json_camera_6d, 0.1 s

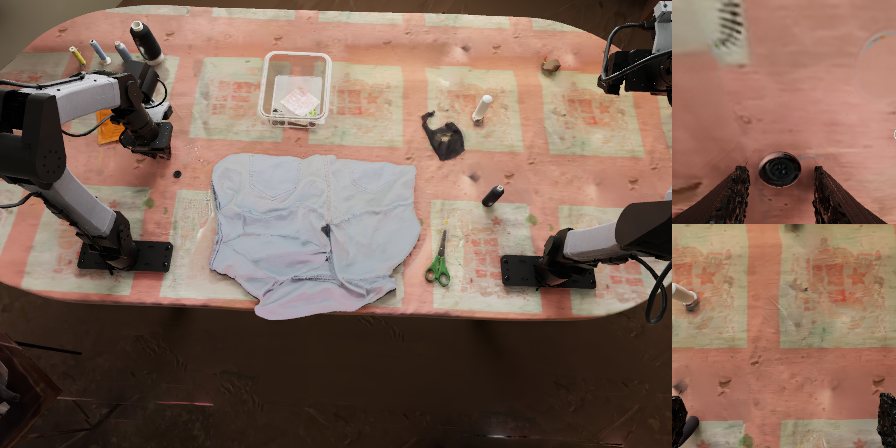R 525 -254 800, 3 -13 99, 100 5 -2, 94. L -420 -168 1074, 1 37 93, 100 5 -3, 34. Camera 962, 0 -35 -94
{"right": {"position": [0.525, -0.254, 0.800], "rotation": [0.043, -0.991, -0.128, 0.999, 0.046, -0.020], "gripper": 0.094}, "left": {"position": [-0.420, -0.168, 1.074], "rotation": [0.058, -0.928, 0.368, 0.998, 0.050, -0.030], "gripper": 0.034}}

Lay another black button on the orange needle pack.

{"right": {"position": [0.525, -0.254, 0.800], "rotation": [0.042, -0.991, -0.128, 0.999, 0.045, -0.020], "gripper": 0.094}, "left": {"position": [-0.420, -0.168, 1.079], "rotation": [0.058, -0.926, 0.373, 0.998, 0.051, -0.030], "gripper": 0.035}}
